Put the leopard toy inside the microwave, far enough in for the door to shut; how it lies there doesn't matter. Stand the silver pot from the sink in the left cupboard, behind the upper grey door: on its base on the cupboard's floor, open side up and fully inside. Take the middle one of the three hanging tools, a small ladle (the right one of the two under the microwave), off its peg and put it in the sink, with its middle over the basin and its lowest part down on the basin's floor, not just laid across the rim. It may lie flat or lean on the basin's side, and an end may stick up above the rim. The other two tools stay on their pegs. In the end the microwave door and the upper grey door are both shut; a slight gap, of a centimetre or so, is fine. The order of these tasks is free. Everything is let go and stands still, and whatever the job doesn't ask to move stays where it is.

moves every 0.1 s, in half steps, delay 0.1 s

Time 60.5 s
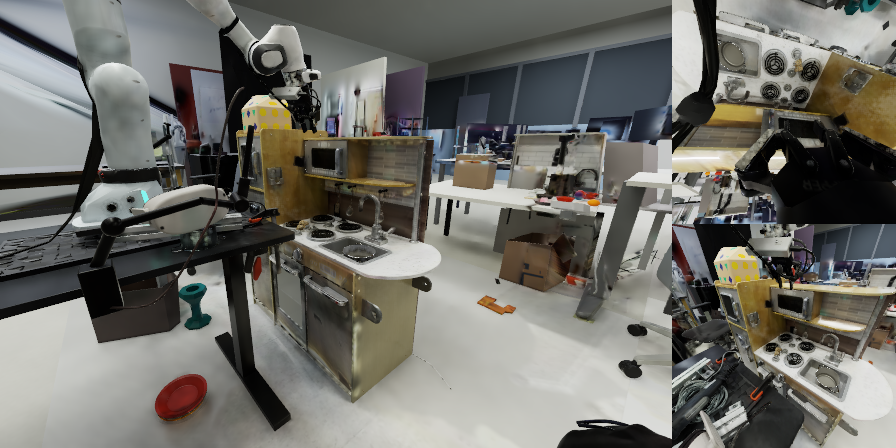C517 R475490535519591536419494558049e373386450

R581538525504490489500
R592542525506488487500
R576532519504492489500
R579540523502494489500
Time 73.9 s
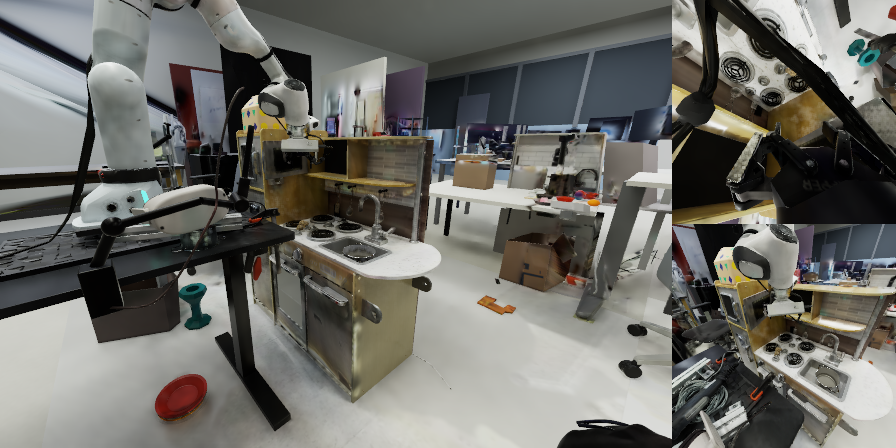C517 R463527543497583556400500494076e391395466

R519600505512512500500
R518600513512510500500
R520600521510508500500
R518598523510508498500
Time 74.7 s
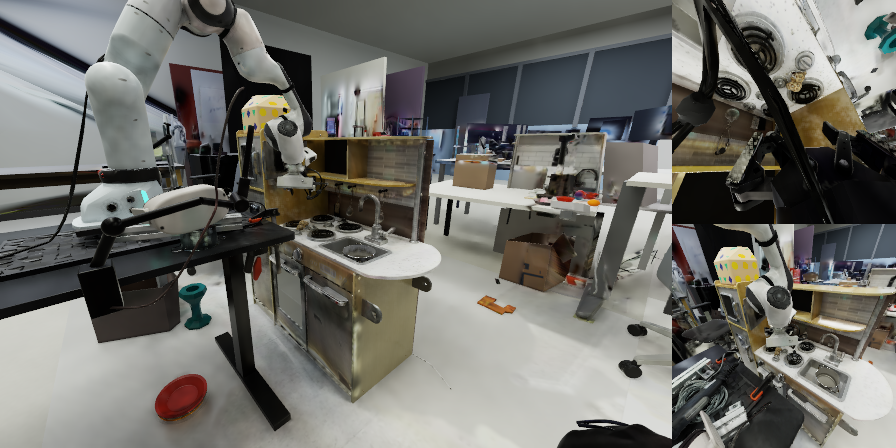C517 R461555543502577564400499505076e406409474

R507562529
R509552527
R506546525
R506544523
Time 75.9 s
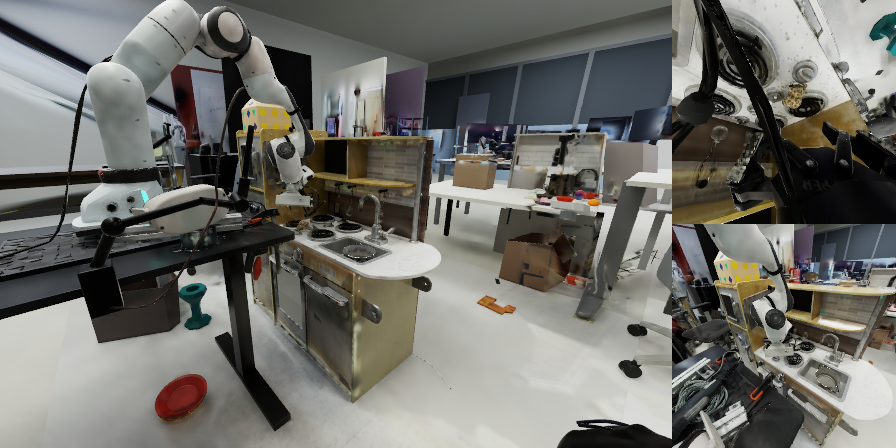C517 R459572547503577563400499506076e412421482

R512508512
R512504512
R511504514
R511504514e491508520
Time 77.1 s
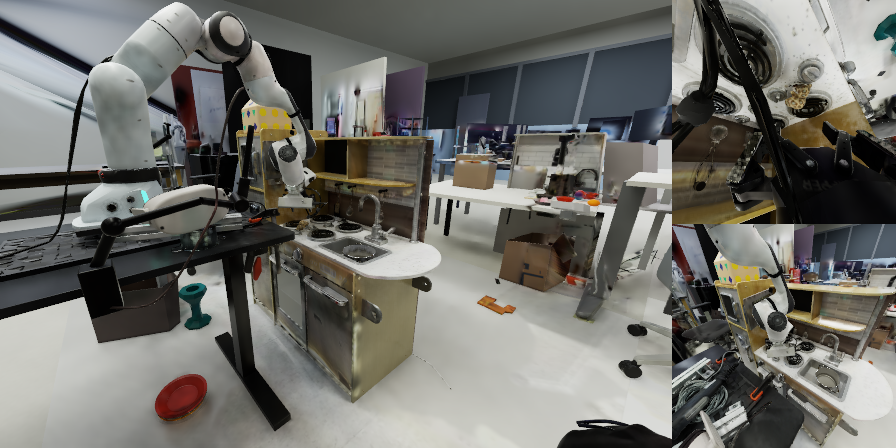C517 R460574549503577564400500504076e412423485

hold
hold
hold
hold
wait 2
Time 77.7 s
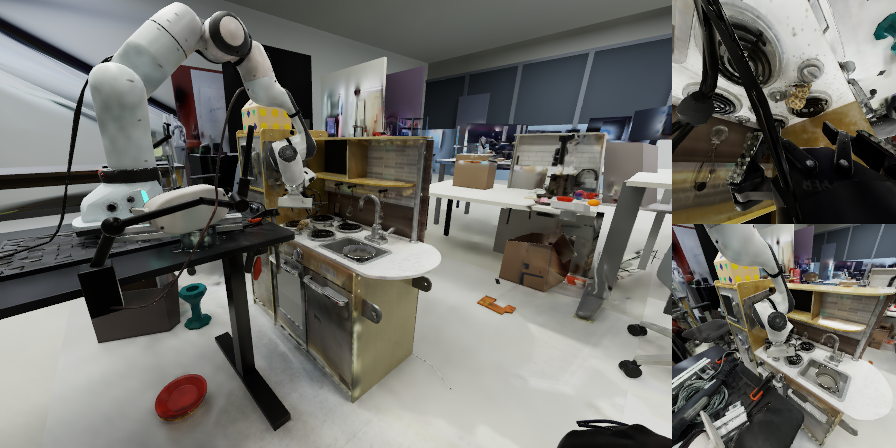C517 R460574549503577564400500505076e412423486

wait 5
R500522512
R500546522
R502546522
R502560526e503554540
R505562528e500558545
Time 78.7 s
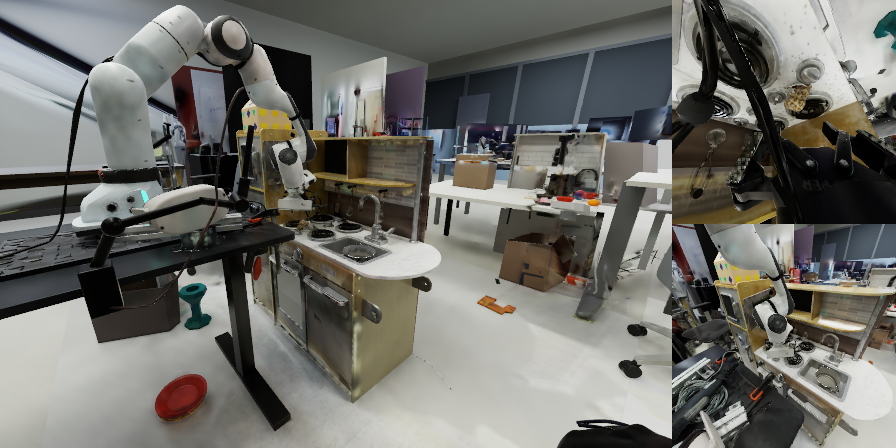C517 R460577550502576565400498505076e412426487

R508558525
R510554523497498494500
R511548518
R515542516
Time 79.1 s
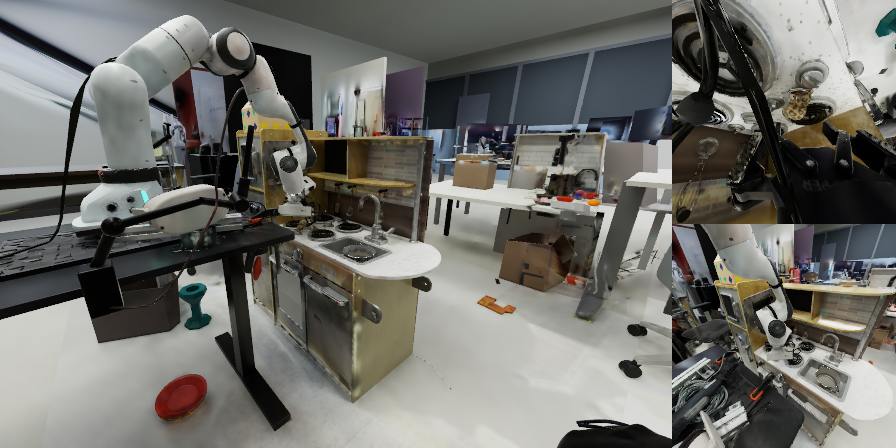C517 R459583554502576565400498505076e413431491

R514538512499498494500e484538537
R514534510499498494500e480534538
R511530506497498494500
R508528509497498496500
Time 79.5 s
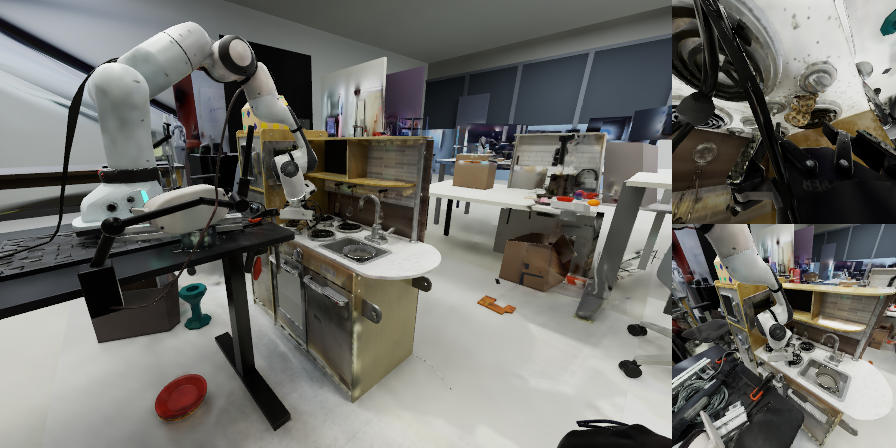C517 R460587555502576565400498506076e412435494

R506528511
R510524508e482526527
R509520505e484522525
R509516503
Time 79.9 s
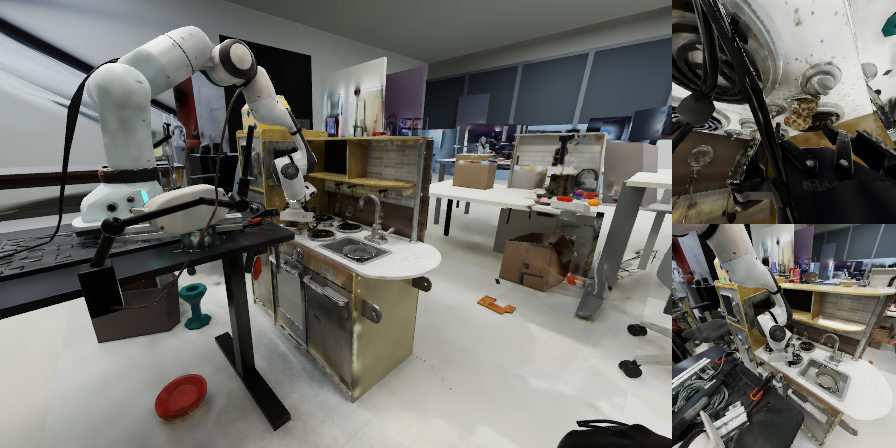C517 R460589556502576565400499505076e411437496

R505514503497498496460
R507510503498500498460
R506510501498500498460
R506510501498500498460
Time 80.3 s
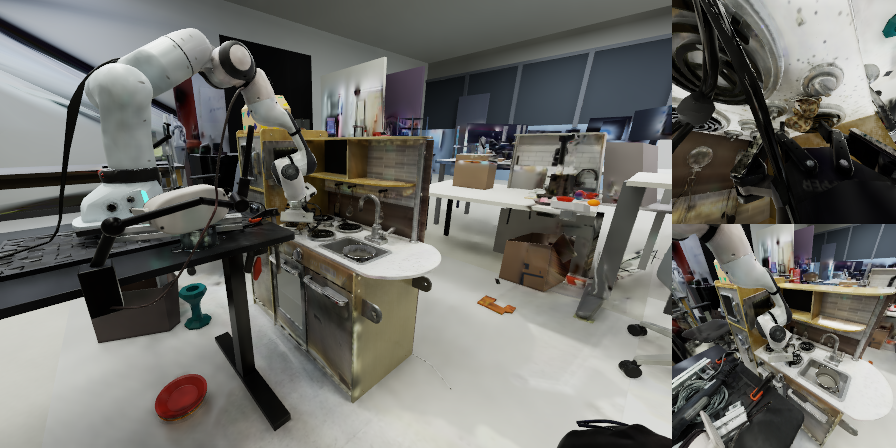C517 R460590556502576565400499505058e409438498

R502508502498500498460
R500506500500500500460
R500504500500500500463
R500502498500500500463
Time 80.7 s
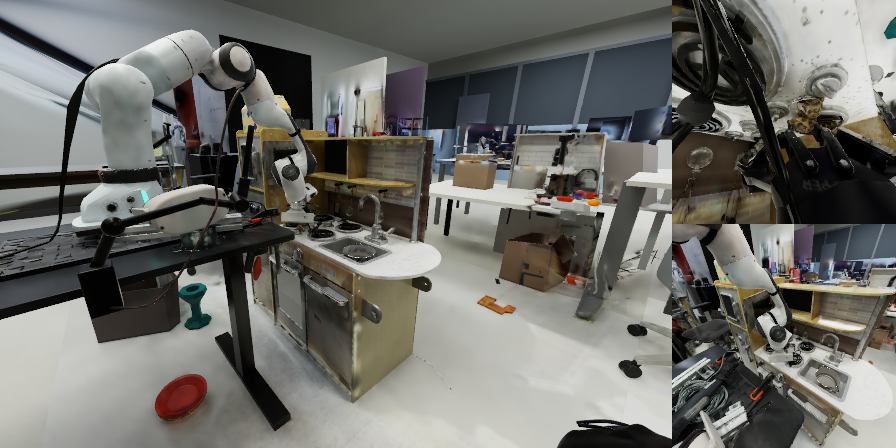C517 R461591557503577564400500505037e409439499

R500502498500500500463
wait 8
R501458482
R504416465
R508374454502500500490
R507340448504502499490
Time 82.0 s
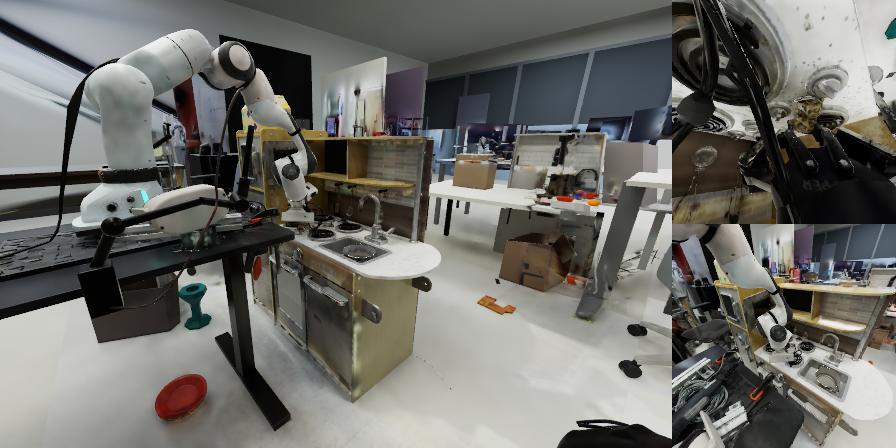C517 R462589555504577564400501505037e408437498

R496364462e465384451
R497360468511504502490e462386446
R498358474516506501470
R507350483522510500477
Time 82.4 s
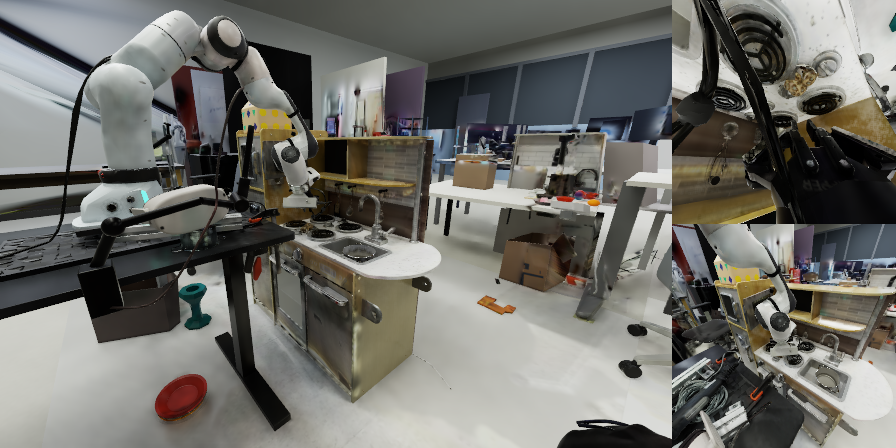C517 R467571551508574566400503509021e406424493

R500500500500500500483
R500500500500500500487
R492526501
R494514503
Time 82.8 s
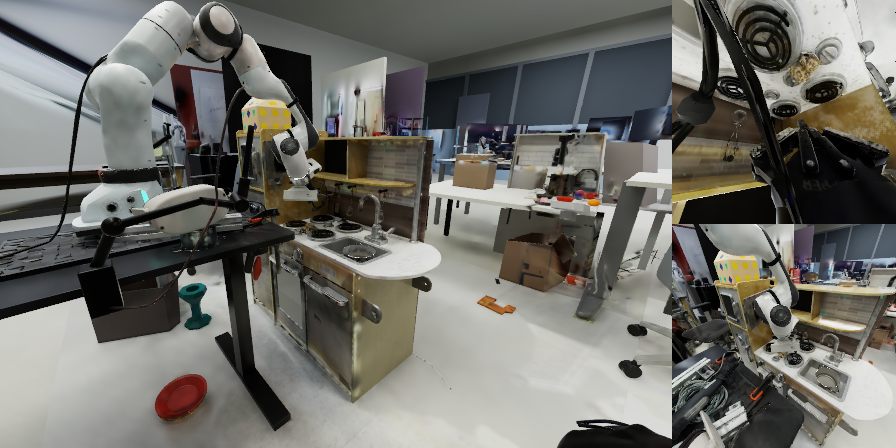C517 R469564549510572569401503511000e404419490

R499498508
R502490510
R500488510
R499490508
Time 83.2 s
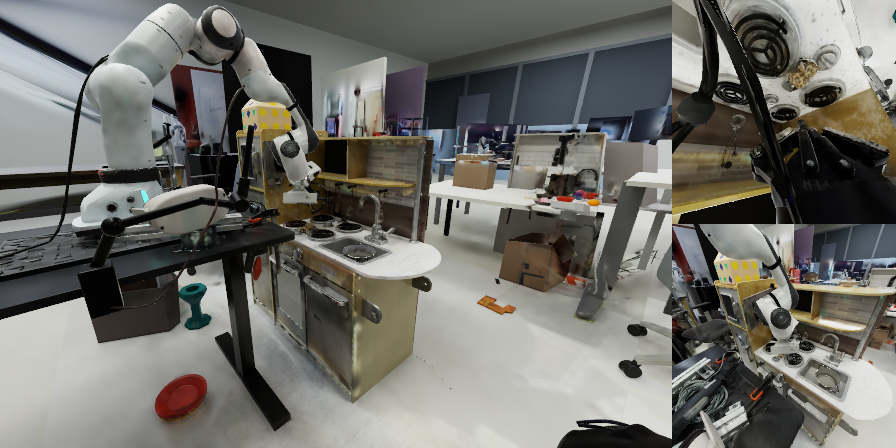C517 R469566549509573568401502511000e405421490

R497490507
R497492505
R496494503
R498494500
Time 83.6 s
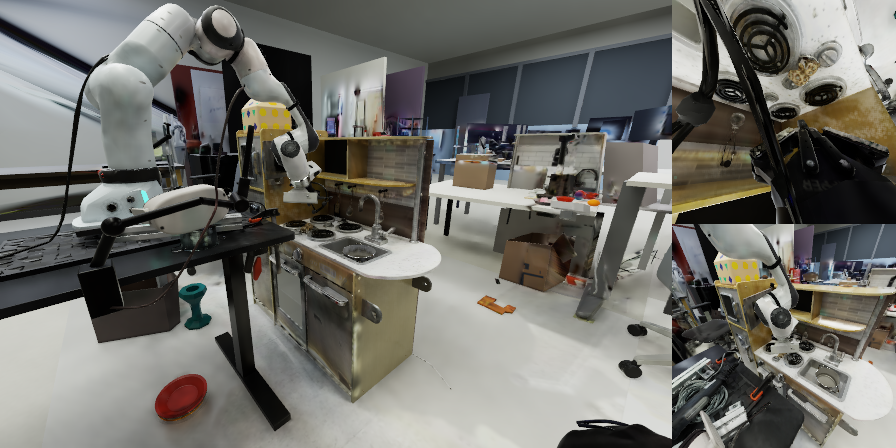C517 R469566550509572569401503511000e405420491

R500494498
R500494498
R499496496
R499498494
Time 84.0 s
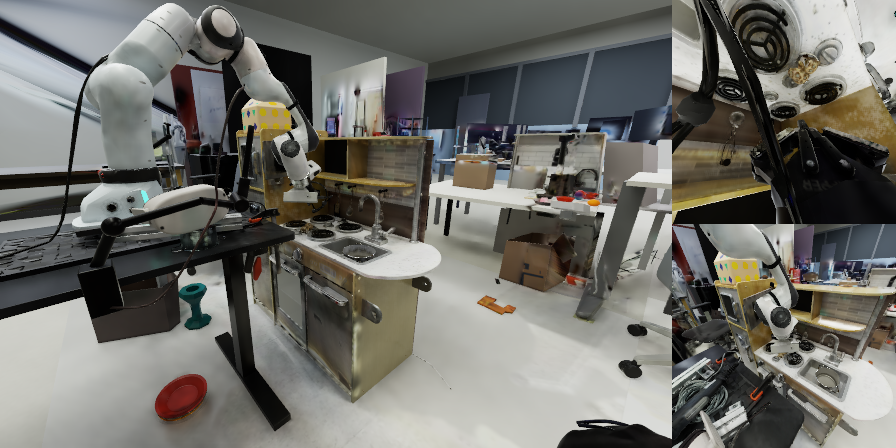C517 R469565550509572569401503511000e404420490

R499500494
R497502494
R497502494
R497500494
R500500498
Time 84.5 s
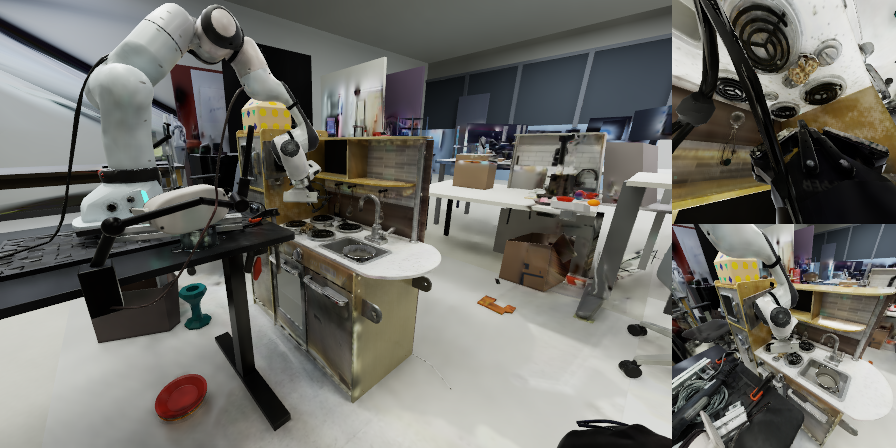C517 R469565550509572569401503511000e404420490

hold
hold
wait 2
R497520494497514507540
R494540489496528513540
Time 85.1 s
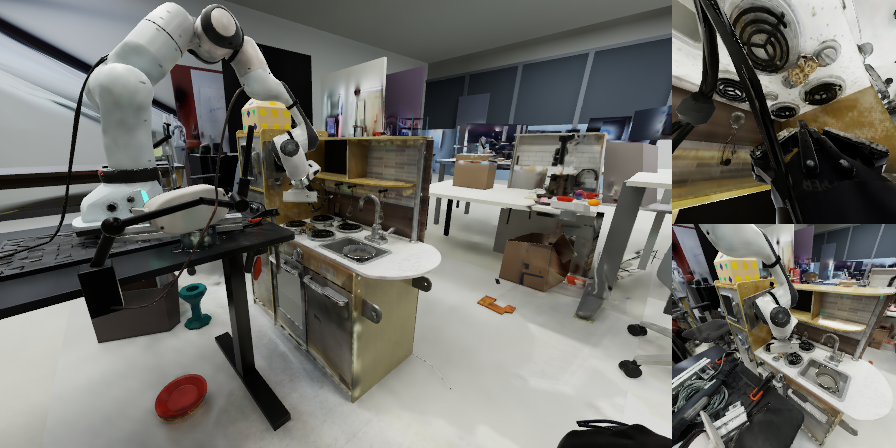C517 R469565550510572568401503512002e404420490

R489556486495538519540
R488564488494538521540
R492562489493532519539
R499548494496522513530
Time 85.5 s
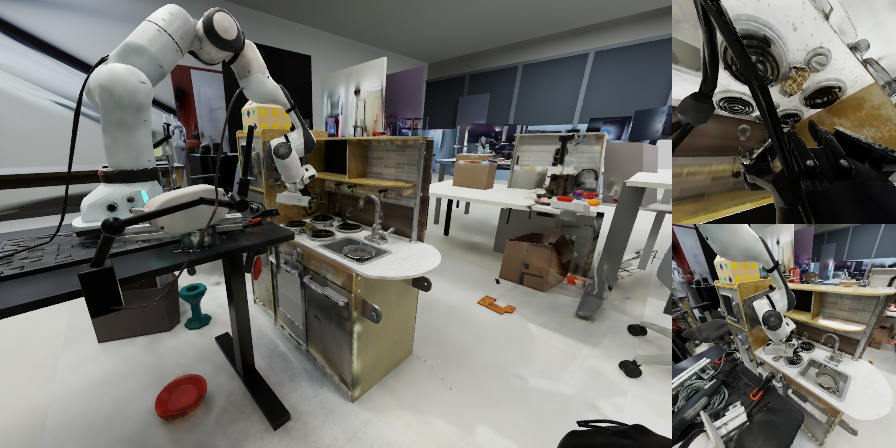C517 R466570547515575565404496528035e404421491

R506540499496520511521
R511536502497518509512
R511536504497518509500
R509538505497516509500
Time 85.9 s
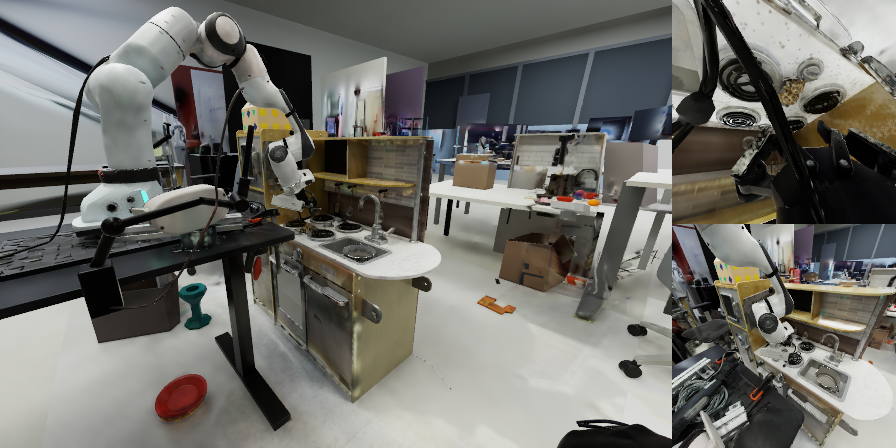C517 R465574546517576562407491537061e405423492

R509540505495516509500
R509540505495516509500e498534527
R511536504497514507500
R511530506497510505500
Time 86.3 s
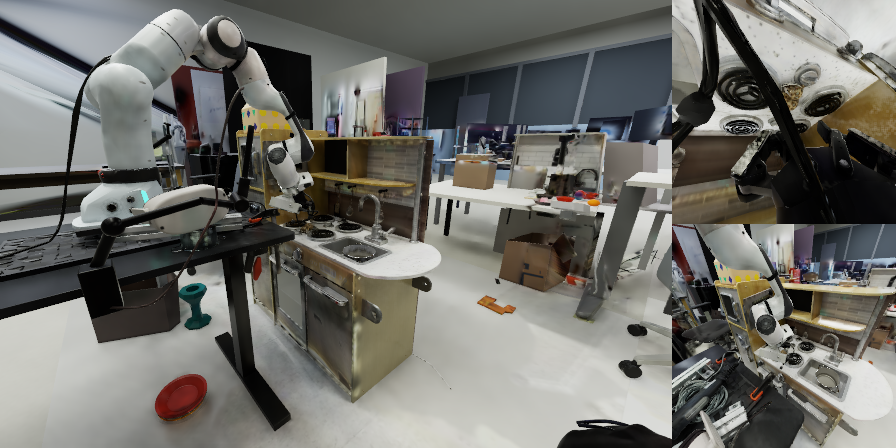C517 R464577545519578560411488543061e405425493

R511524506496506503500
R512520508
R512518508
R512518508
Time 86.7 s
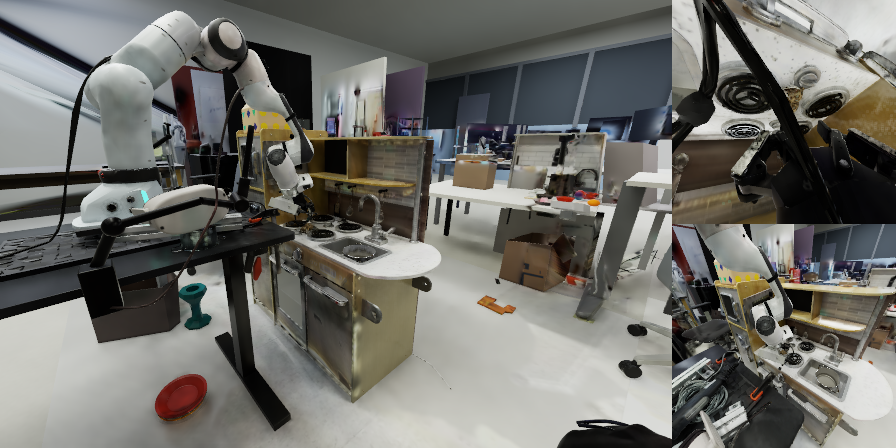C517 R464578545519578559412487546061e405426494

R511516506
R509514505
R506508501
R504502499
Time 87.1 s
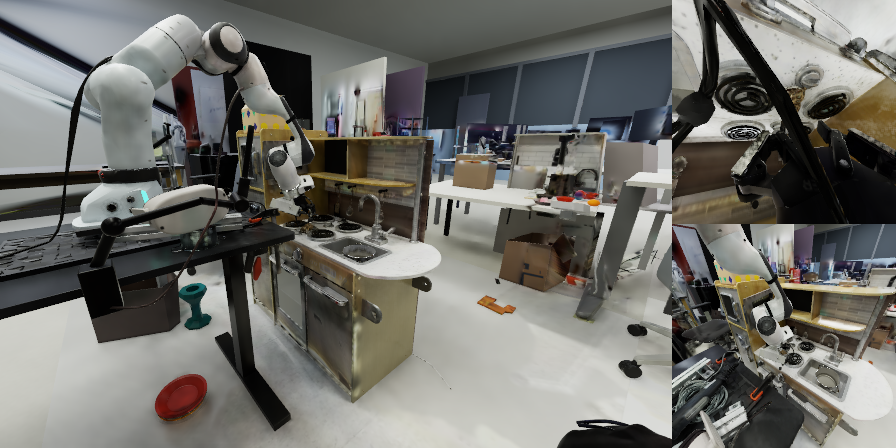C517 R465580546519579558412487546061e405428496

hold
R502496498
R500496498
R498496498
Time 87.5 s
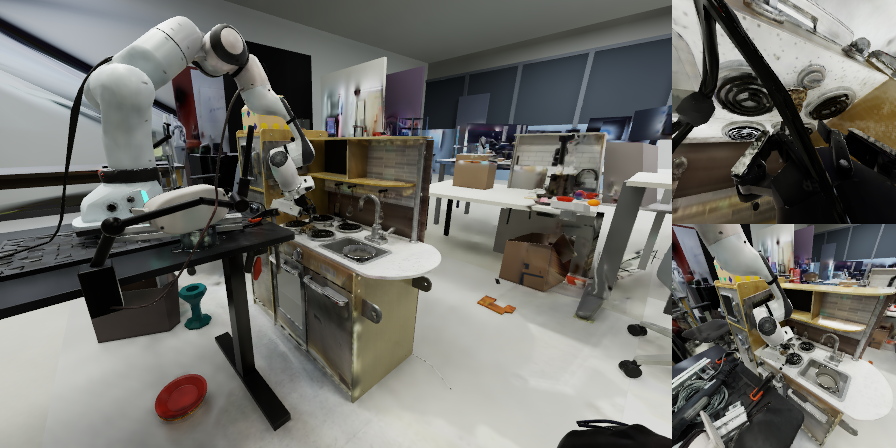C517 R466581546519579558412487547061e405429497

R498496498
R496496499
R496496499
R498496498
R498496498
R498496498
R496496499
R496496499
R496496499
R498496500
R498496500
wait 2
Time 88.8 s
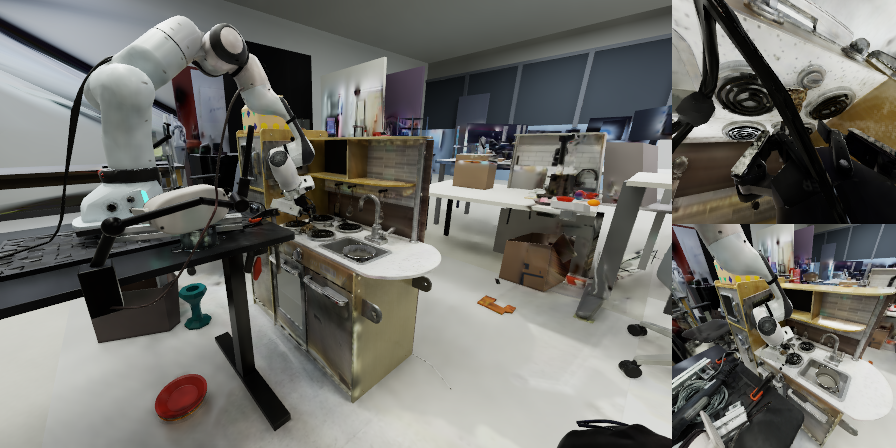C517 R466580546519579558412487547061e405428496

hold
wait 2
R502506502502500498507
R504512501499498496507
R506518501499496492505
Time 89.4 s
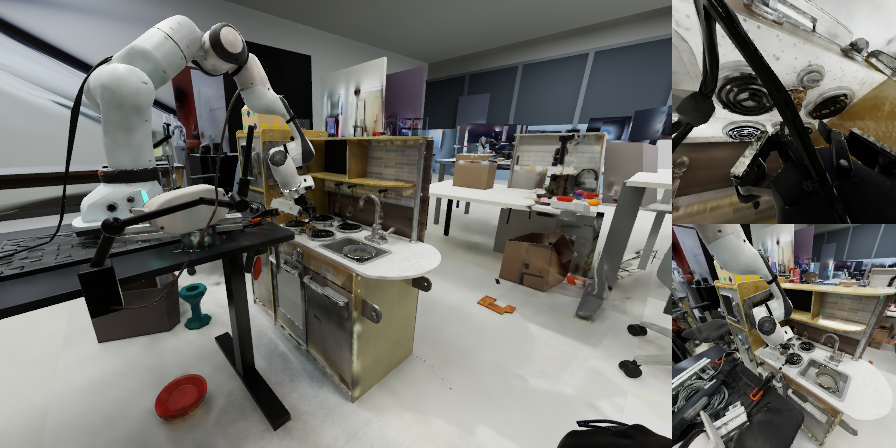C517 R466580546520579558413487547065e405428496

R506520501499496492500
R508526501499496492500
R511530502497494492500
R513534504496494490500
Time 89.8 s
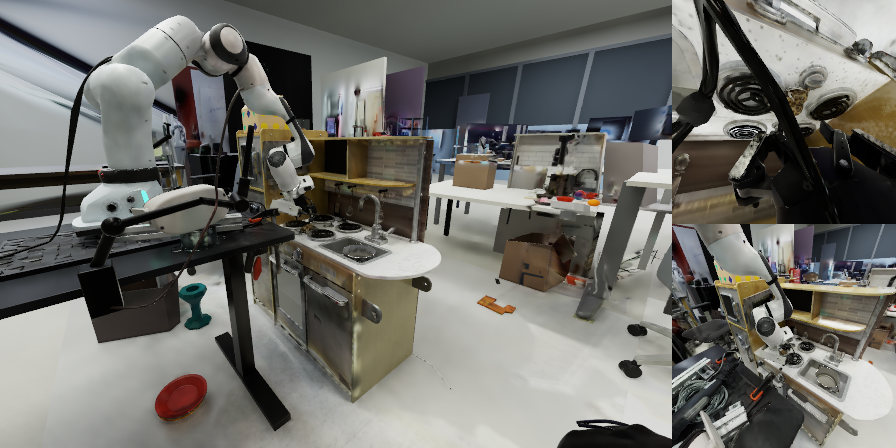C517 R466581545521579558412490546068e405429496

R515532506498494490500
R516534509499496492500
R516536511499496494500
R516538511499496494500
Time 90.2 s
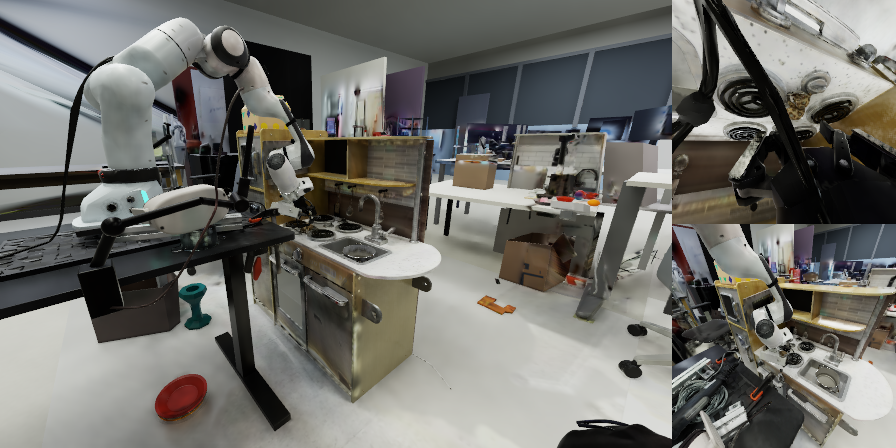C517 R466583545522579557411492545068e405430497

R517538513
R517538513
R517538513
R514534512e491540528
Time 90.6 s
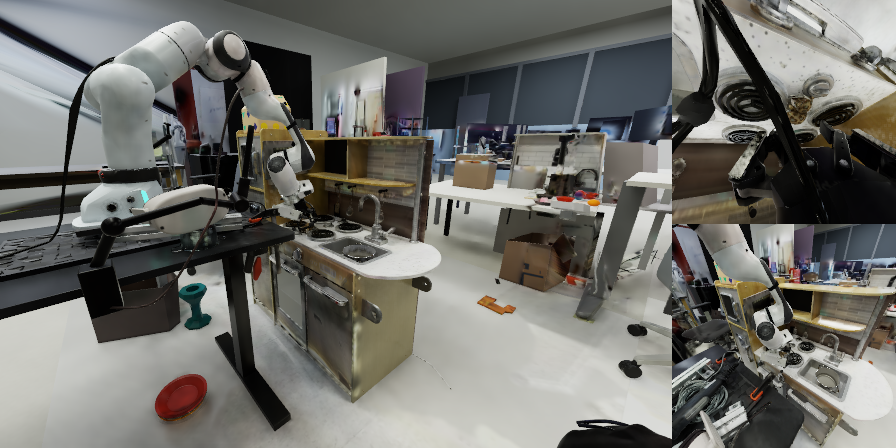C517 R466586545522579557411492545068e406432498

R511530514e487536529
R507528517
R504526522
R506524521
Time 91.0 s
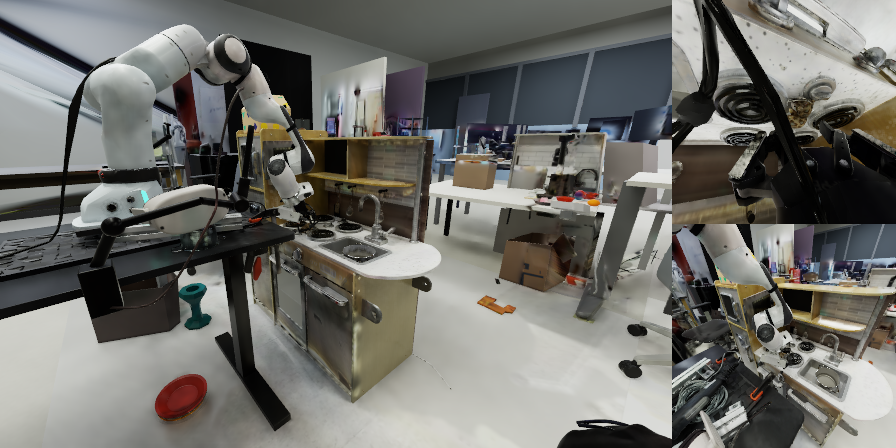C517 R466588546522579557411493545068e405434500

R509526517499498496489
R514530512499498496489
R516532509499500496491
R515534507
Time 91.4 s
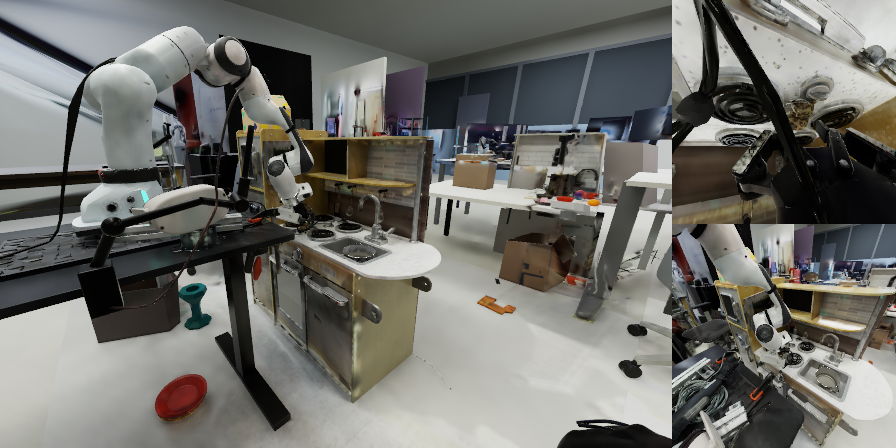C517 R465589548522579557411492545057e405436501

R514532508
R514526508
R514522510
R514518510
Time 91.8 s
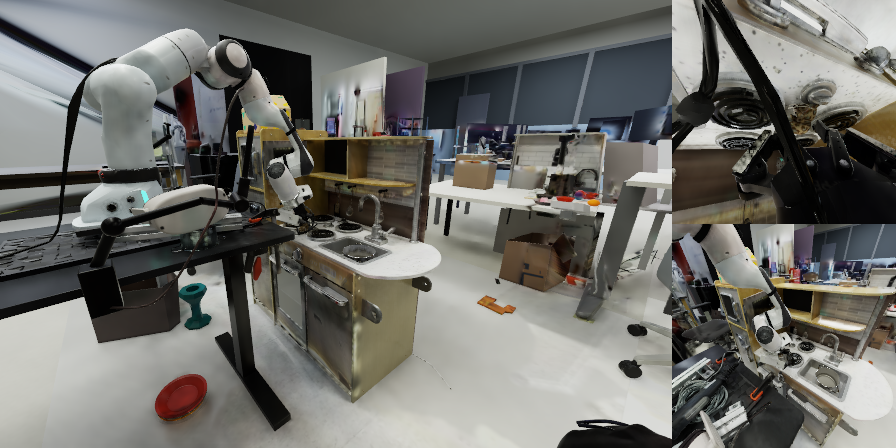C517 R465591548522579557411492545056e405437501

R514516508
R514516508
R509516507
R507514505
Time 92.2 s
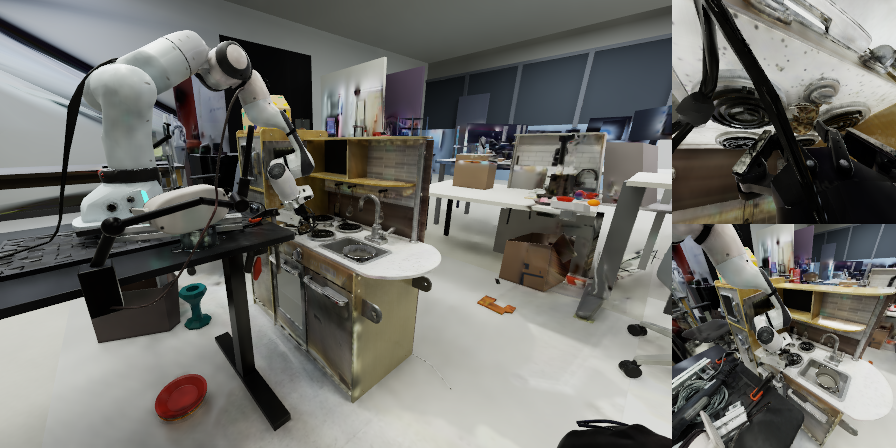C517 R466592548523579557411493545056e405439502

R503510504
hold
hold
R502496498
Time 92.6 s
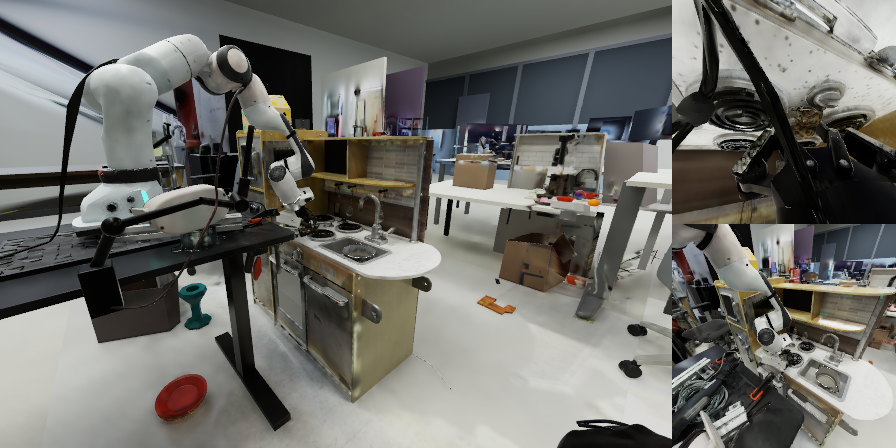C517 R467594549523579557410494544056e404441504

R500496498
R500496498
R498496498
R498496498
R498496498
R498496498
R498496498
R498496498
R498496498
R498496498
R498496498
R498496498
R498496498
R498498498
R498502500
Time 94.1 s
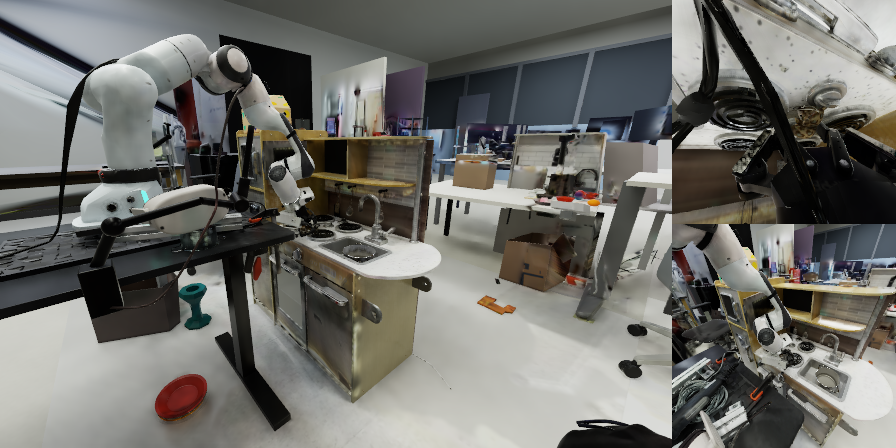C517 R467593549523579557411494544056e404441504

R498502500500500502460
R498502502500500502460
R498502502500498502460
R498502502500498502460
